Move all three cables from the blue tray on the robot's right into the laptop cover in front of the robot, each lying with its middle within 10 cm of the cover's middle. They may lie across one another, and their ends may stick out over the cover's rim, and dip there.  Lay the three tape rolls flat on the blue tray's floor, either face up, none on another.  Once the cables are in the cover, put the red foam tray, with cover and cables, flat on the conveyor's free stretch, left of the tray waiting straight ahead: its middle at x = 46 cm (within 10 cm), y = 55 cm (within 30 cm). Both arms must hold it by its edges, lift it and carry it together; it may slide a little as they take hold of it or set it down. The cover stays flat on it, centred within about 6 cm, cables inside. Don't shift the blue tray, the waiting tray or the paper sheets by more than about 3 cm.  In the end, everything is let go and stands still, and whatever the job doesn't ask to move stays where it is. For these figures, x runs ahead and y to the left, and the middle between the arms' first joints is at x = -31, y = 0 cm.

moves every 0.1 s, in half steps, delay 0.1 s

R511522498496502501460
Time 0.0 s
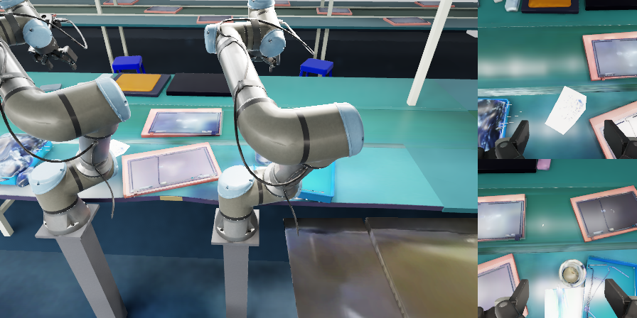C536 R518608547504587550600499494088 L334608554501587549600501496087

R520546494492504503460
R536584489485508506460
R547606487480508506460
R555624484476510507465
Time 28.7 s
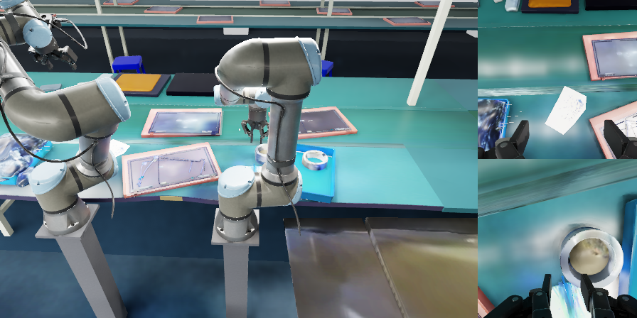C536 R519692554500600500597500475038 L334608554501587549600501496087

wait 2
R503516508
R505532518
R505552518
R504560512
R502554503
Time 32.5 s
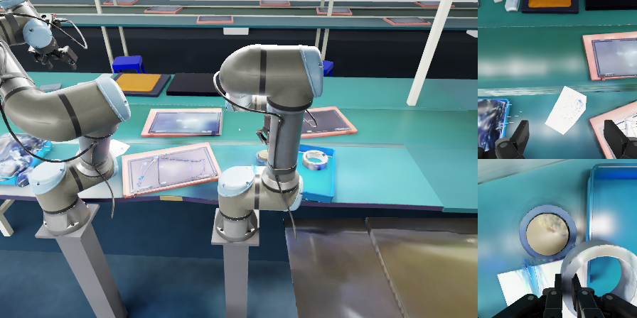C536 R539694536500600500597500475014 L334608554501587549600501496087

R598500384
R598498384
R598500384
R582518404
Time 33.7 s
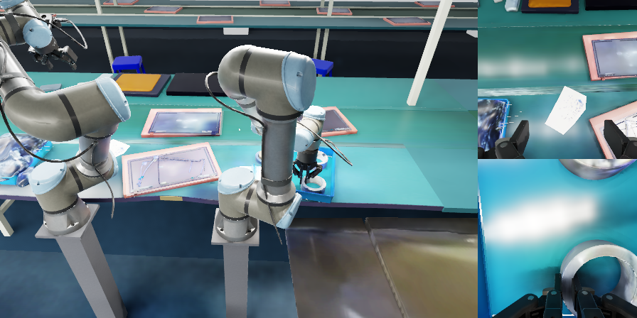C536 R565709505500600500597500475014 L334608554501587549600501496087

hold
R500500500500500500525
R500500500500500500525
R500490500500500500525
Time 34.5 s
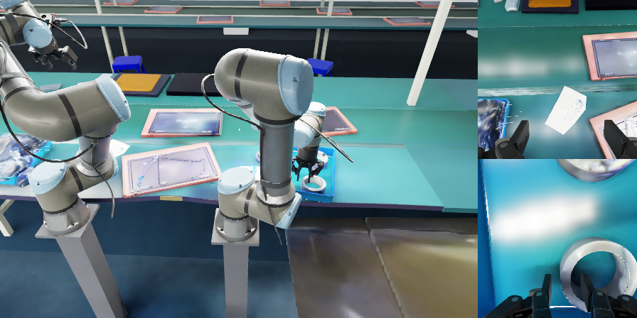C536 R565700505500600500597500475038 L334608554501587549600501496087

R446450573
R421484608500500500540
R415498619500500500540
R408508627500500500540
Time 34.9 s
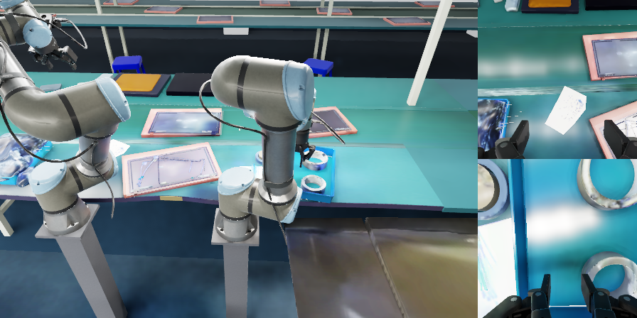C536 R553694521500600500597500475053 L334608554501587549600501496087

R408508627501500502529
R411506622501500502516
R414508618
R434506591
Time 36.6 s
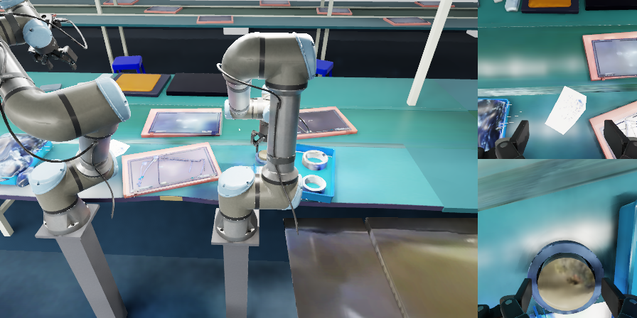C536 R531709555500600500597500475082 L334608554501587549600501496087

hold
hold
R500500500500500500460
R500500500500500500460
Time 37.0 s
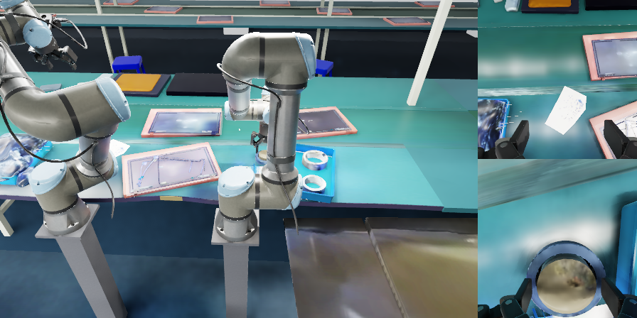C536 R531710555500600500597500475080 L334608554501587549600501496087

R500500500500500500460
R500500500500500500460
R500500500500500500460
R500500500500500500460
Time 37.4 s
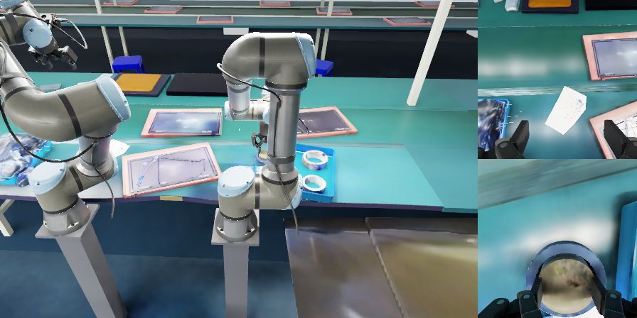C536 R531710555500600500597500475058 L334608554501587549600501496087

R500500500500500500460
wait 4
R500480500
R500462500
R500432500
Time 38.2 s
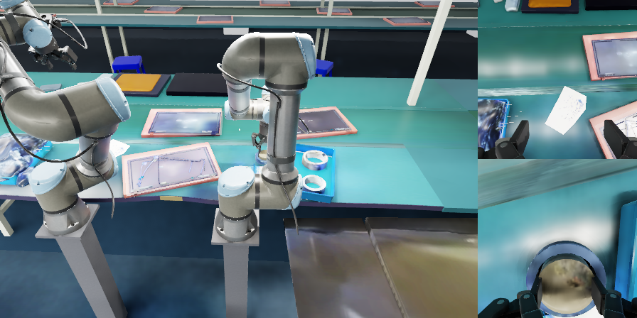C536 R531707555500600500597500475058 L334608554501587549600501496087

R500420500
R501428502
R501446502
R500474500
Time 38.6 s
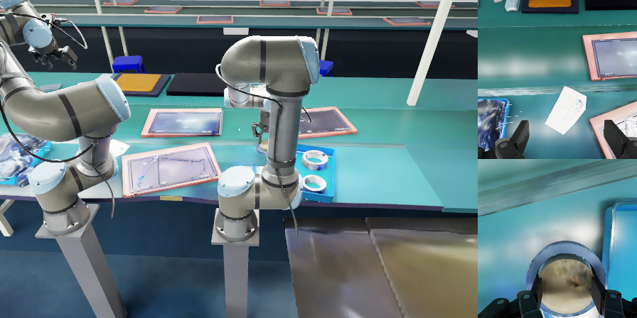C536 R531695555500600500597500475058 L334608554501587549600501496087

R500488500
hold
hold
R519500482
R538500464
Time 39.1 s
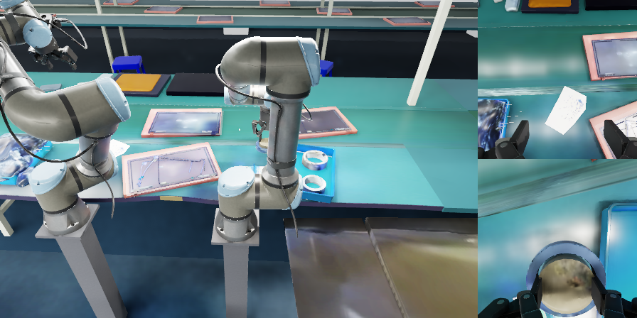C536 R532694554500600500597500475058 L334608554501587549600501496087

R574500435
R593500416
R609500401
R609500401
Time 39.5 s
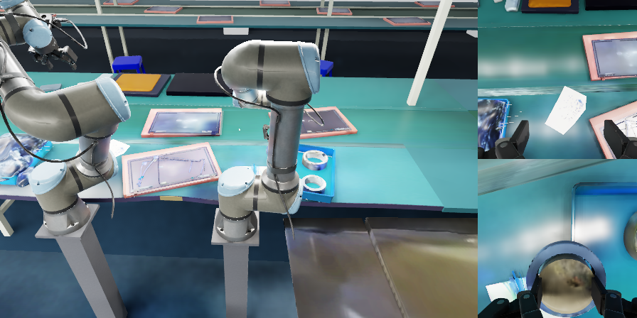C536 R547694540500600500597500475058 L334608554501587549600501496087

R591520418
R569538435
R535564466
R514576485
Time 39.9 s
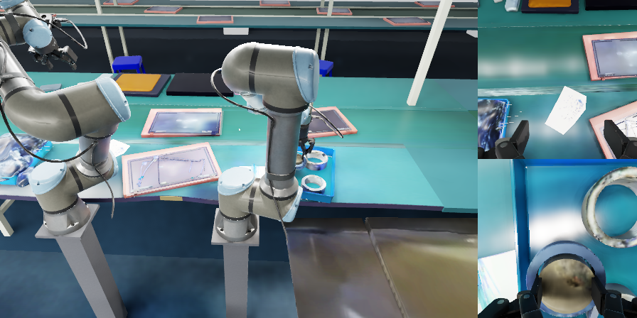C536 R561699528500600500597500475058 L334608554501587549600501496087

R500566500
R500546500
R500520500
R500510500
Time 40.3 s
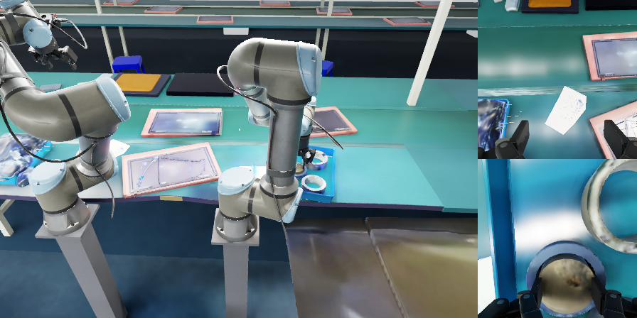C536 R561709528500600500597500475058 L334608554501587549600501496087

hold
hold
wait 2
R500500500500500500524 L512526499499490498462
R500498500500500500524 L522552500498480497462
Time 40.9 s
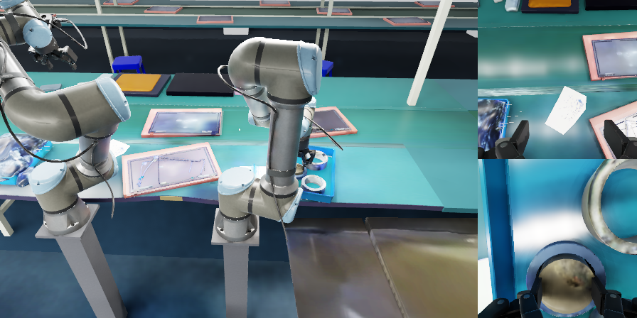C536 R561709528500600500597500475058 L334609554501587549600501497085

R500496500500500500524 L540594499496466491465
R500494500500500500516 L550616499495458489481
R500466500 L559636498494450487495
R500440500 L559638498493448490500
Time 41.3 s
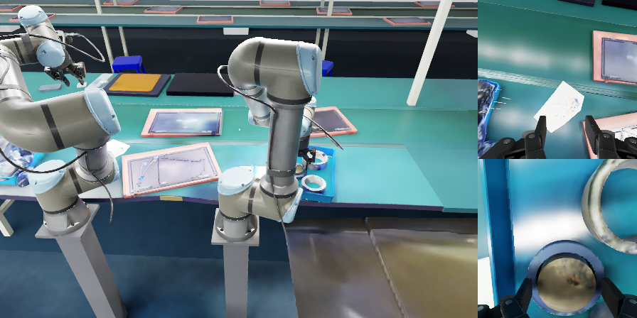C536 R561708528499600500597500475082 L343628554494589546598495522050

R477420499502490499500 L559642498494448487500
R456420496503478501500 L562640498495448489500
R408452493505454504500 L562640498494448487500
R376486489505438507500 L562640498492448488500
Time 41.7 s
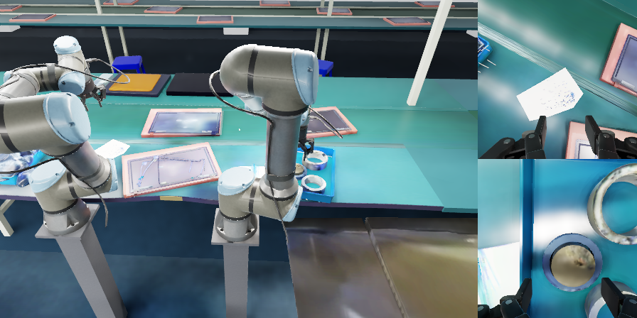C536 R554694527499600501599501487082 L354654554487591539584490553050

R350512487505426507500 L559642498492448488500
R351512488506426505500 L561640497495448489500
R352512486506426505460 L558636496495450489500
R350512487507426507460 L558632496495452489500
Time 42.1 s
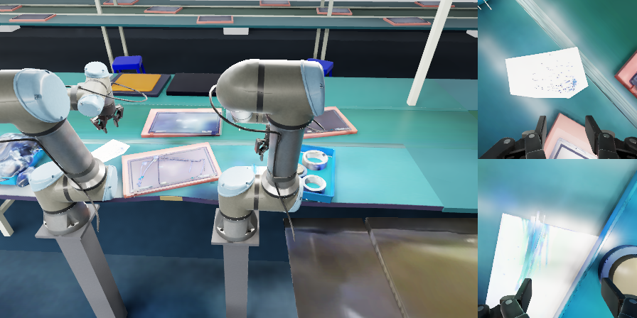C536 R526696525494600503594505534080 L365680553482594530562486578050

R352512486507426507460 L544602497494464492500
R350512487507426507476 L532574497495472493500
R356512485506428505492 L514534500498486497500
R362510486506432505500 L507516500
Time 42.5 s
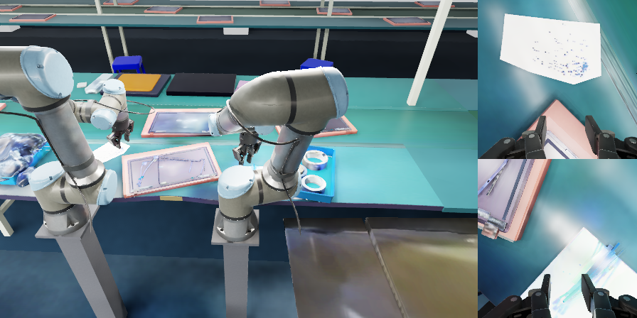C536 R499698523488599503568506573040 L371695553481595524545487589050

R396508489503448505500
R422506493502462503500
R463504496501482502500
R483500500501492502500
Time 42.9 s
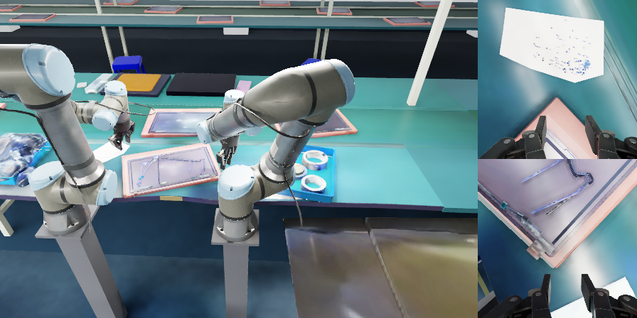C536 R483700521486599502546505589040 L372695553481595524545487589050

hold
hold
hold
hold
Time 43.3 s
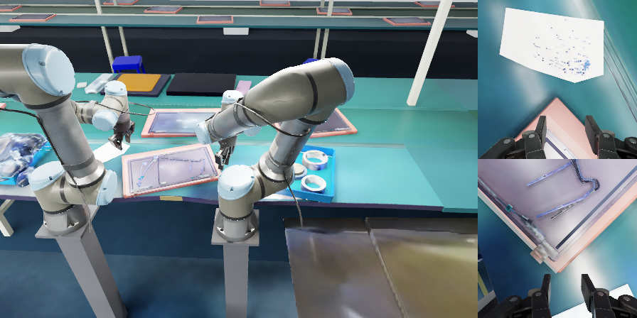C536 R483700521485599502546505589040 L372695553481595524544487589050

R493522493 L489518502
R488544486500502500500 L480536506500502500500
R490562485 L471558508
R495560493 L472564509500504500500
R501550497 L482562505
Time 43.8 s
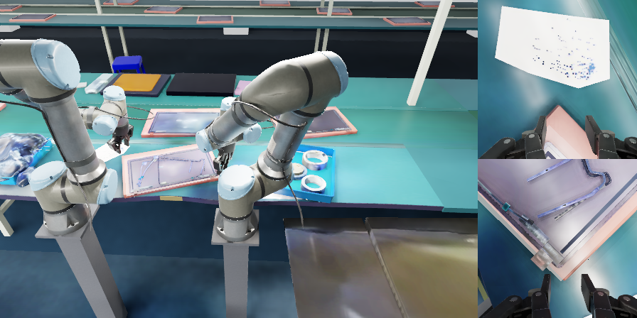C536 R481708520485599502546505588040 L367703554481595524545486588050

R501540497 L492552503
R501522497 L500538500
R502510499 L499532498
L499518498
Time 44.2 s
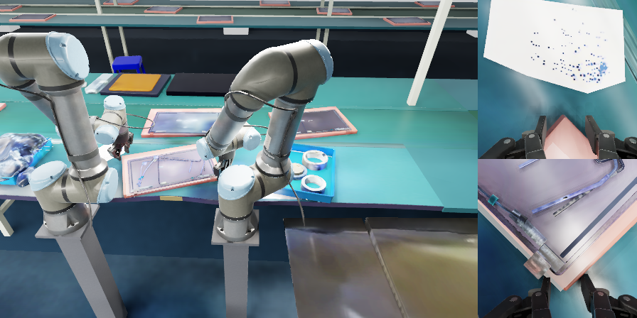C536 R481713519485599502546505588040 L366711555481595525546486588050

L499508498
hold
hold
R500500500500500500461 L500500500500500500460
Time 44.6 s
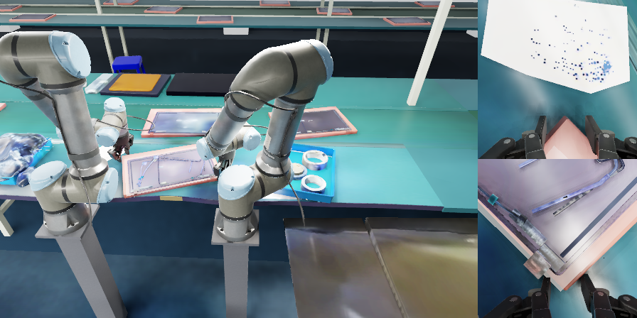C536 R481713519485599502546505588040 L366712555481595525546486588050

R500500500500500500461 L500500500500500500460
R500500500500500500463 L500500500500500500460
R500500500500500500477 L502500499500500500467
R500500500500500500477 L503500501500500500468
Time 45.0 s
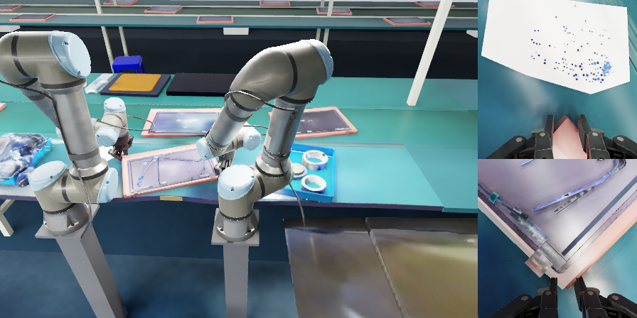C536 R481714519485599502546505588023 L366712555481595525546486588032

R500500500500500500477 L503500501500500500468
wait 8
R497478499 L502480499
R497458499 L502458499
R493436505 L499436506500500500469
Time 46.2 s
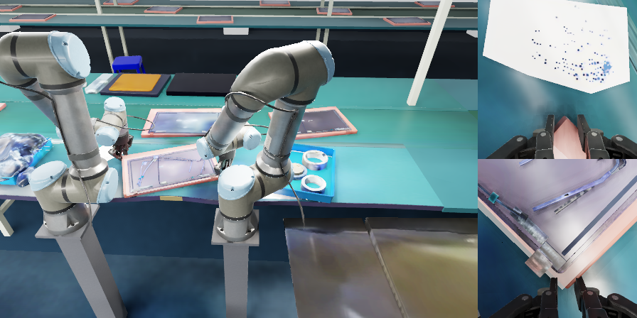C536 R482710519486599501546506588023 L366709554481595524546487588030

R490434510 L494434509500500500470
R476442521 L480444524500500500470
R463454531 L468454534502502499490
R438474550500502500490 L447476561
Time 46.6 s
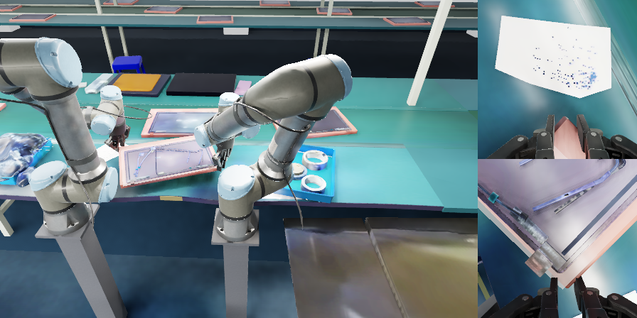C536 R478700522485599502546505588022 L363699558481595524546487588030

R422488563 L430488575501504497490
R410498574500504500490 L419500587
R409498575 L418498586500504500490
R409498575501504502490 L419500587
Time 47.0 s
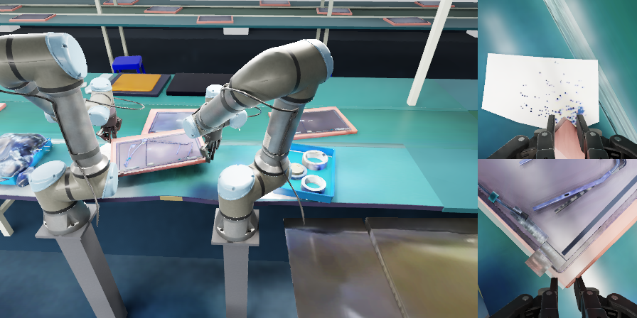C536 R464699534486599501548506587022 L349697572482595525548486587028

R409498575 L419500587500504500490
R409498575501504502490 L419502587
R407498576 L418500586
R407498576 L420502584500504500490
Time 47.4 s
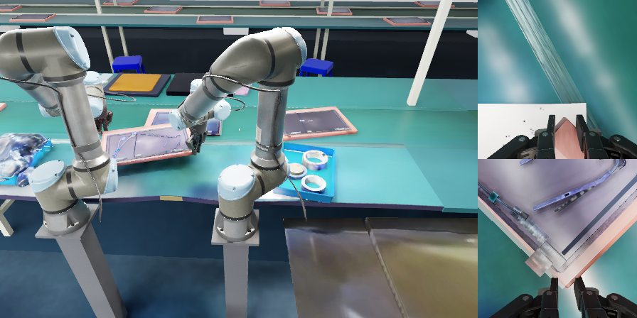C536 R448699548486599502550506586022 L334697588482595525549486586028

R407498576500502500490 L420502584
R409500575 L421504586
R409500575501504502490 L421502586499504498490
R407500574 L421504586
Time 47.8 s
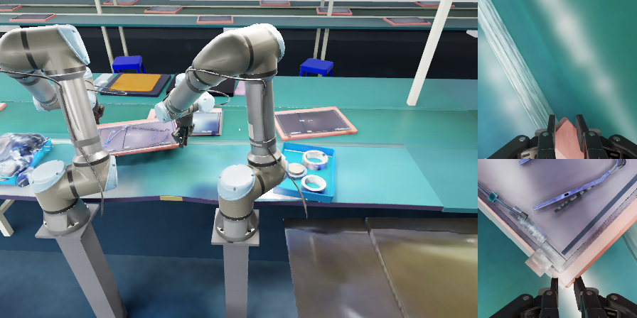C536 R432699562486599502551506586021 L318697604482595526551486585027

R406498575501504502490 L420502584
R406498575 L420504584499502498490
R409498575 L421504586
R407498574500502500490 L423504585499504498490
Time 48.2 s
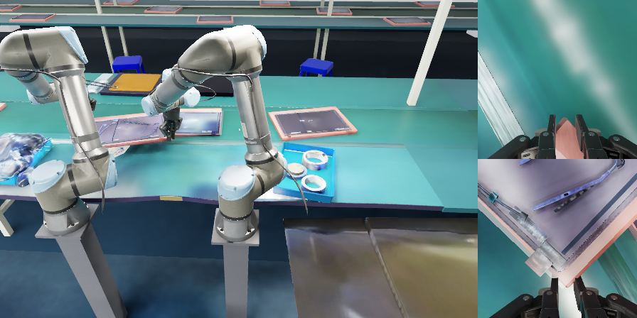C536 R416699575486599503553505585021 L303697619483595526552486584027

R407500574 L421504586
R405500573500504500490 L421504583500504500490
R406500575 L423504585500504500490
R407500574 L423504585
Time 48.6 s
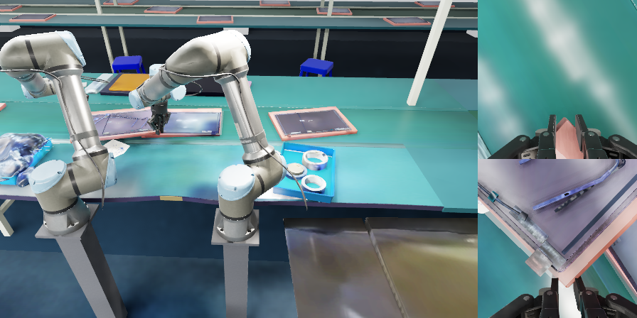C536 R400699589486599503555506583021 L287697635483595526554486583026

R406498575501502502490 L423506585499504498490
R405498573 L423506585
R405500573500504500490 L423506585499504498490
R405500573 L424504587
